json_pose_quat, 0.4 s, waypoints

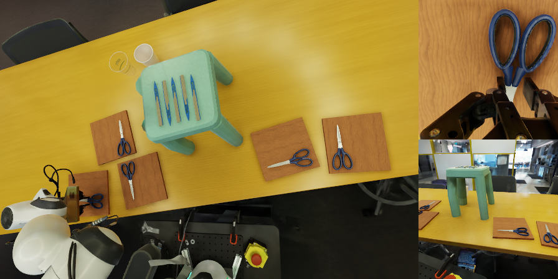R 267 592 32, 1 -1 -100, -99 -12 -1, 23. Camera 452 -196 965, 11 22 -97, 3 -98 -22
{"arm": {"position": [0.267, 0.592, 0.032], "rotation": [0.002, -0.747, 0.665, -0.007], "gripper": 0.023}}

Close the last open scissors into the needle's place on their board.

{"arm": {"position": [0.341, 0.605, 0.044], "rotation": [0.000, -0.749, 0.662, -0.001], "gripper": 0.000}}
